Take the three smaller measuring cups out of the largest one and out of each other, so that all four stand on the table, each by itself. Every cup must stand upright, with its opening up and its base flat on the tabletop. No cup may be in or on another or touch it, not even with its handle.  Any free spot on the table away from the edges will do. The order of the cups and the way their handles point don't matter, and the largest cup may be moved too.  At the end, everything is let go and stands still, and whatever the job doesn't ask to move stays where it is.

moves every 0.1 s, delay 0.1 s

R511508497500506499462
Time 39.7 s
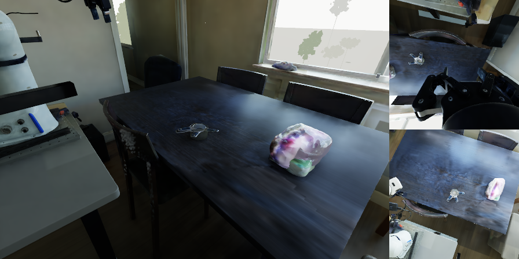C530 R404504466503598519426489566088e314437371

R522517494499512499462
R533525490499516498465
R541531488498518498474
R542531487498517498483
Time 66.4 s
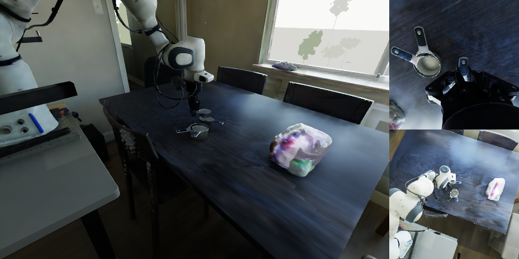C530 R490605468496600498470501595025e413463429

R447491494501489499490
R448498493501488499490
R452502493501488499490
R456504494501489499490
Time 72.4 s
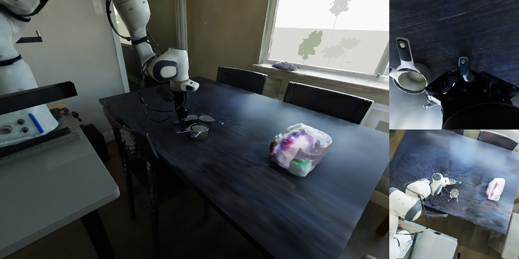C530 R476616469501600501454500589025e412463431

R479483483499489501490
R479485484500489501490
R481488485501491501490
R484491487501492500490
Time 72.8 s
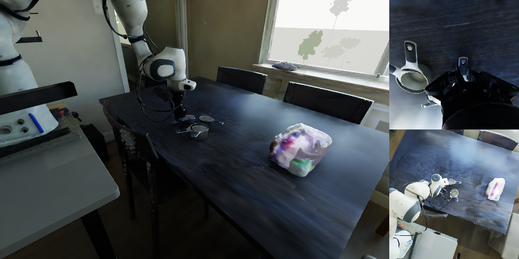C530 R473615466500600499446501584025e411460430

R486494490501493500490
R488496493501494501490
R489497494501494501490
R492497495501495501490
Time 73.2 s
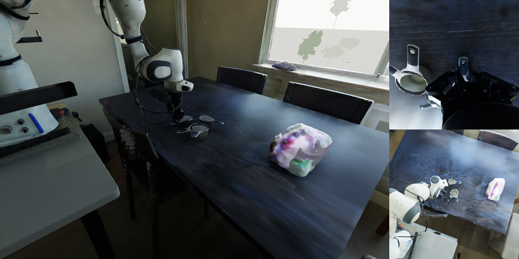C530 R470616464500600499440501580025e411459429

R493496496501496501490
R493495496
R493495496
R493495496
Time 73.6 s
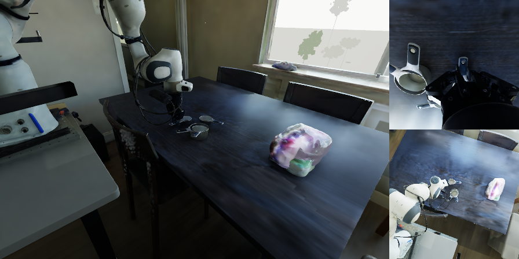C530 R470616464501600499437501578025e411459429

R493495496
R493495497
R495495498
R498495499
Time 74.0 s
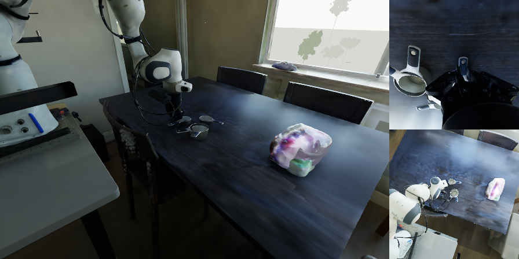C530 R468616463500600500437500577025e411459428

R500496501
R501497501
R501498501
hold
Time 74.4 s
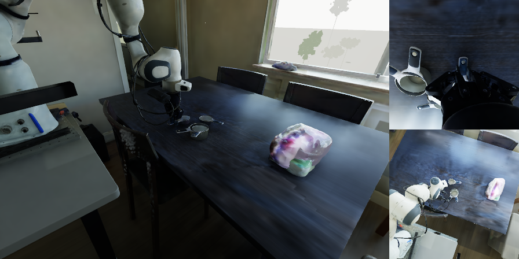C530 R468615463500600500437500577025e411458427

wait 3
R500504500
R500508500
R500508500
R501507500
R501507500500501500526
R502507500500501500526
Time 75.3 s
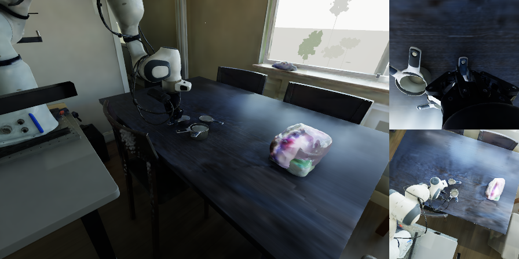C530 R468615463499600500436500577025e411458427

R502507500500501500525
R502507500500501500518
R497503498500501499509
R494497497
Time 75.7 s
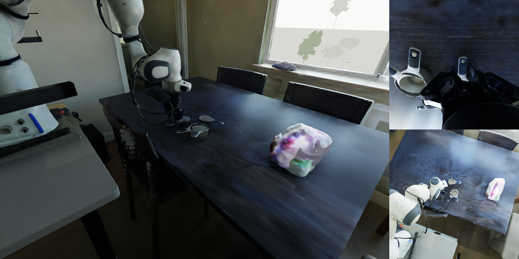C530 R467615463499600500437500577050e411458427

R494486497500498499500
R495475498499495500500
R497463499498490500500
R498454499497486501500
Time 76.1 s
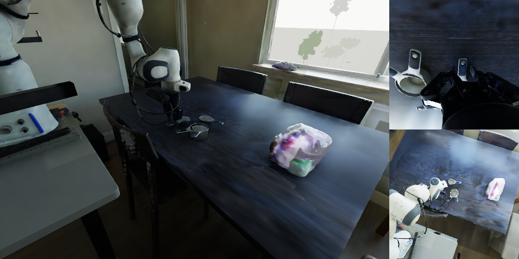C530 R467614462499600500435500576050e410457426

R503455489496483502500
R508459479496481503500
R516468467496482503500
R521476460496483503500
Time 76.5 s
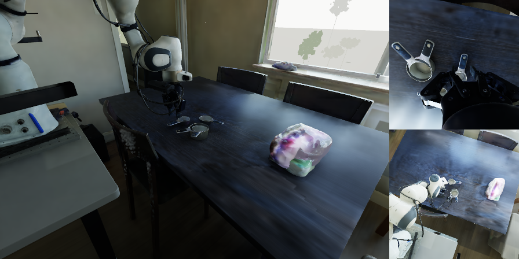C530 R469603460499600497424501565050e406451424

R522482463496486503500
R525488465496486503500
R527491467497486503500
R527493470497486502500
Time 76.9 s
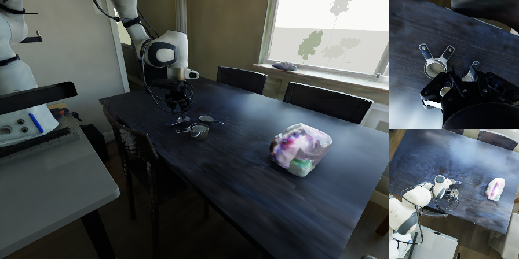C530 R476599448498600493416502554050e406449418

R529496469497486502500
R530500469497486502500
R529502471497487503500
R523503479498491502500
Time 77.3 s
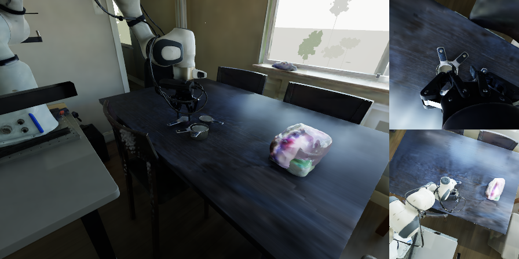C530 R483597438498600490409502542050e407450414

R521504482498492502500
R518505485498492502500
R517504486497493502500
R516504487498494501500
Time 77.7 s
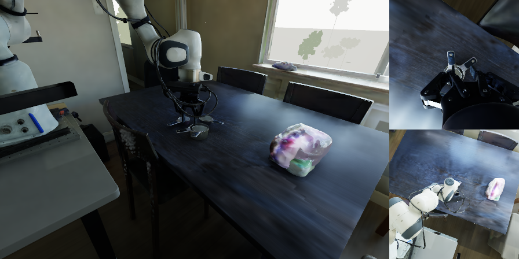C530 R489598432498599489406502534050e410452411

R514503489498494501500
R512502490498495501500
R511502491498496501500
R511502491498496501500
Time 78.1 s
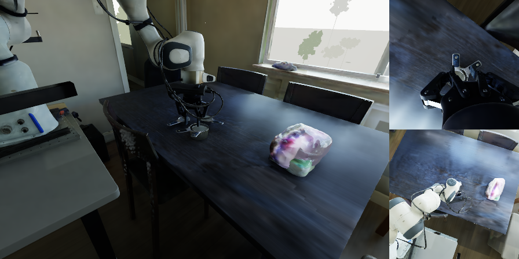C530 R491599429498599488405502531050e411453411

R511502492498496502500
R510502493499496502500
R508501495499497501500
R507501497
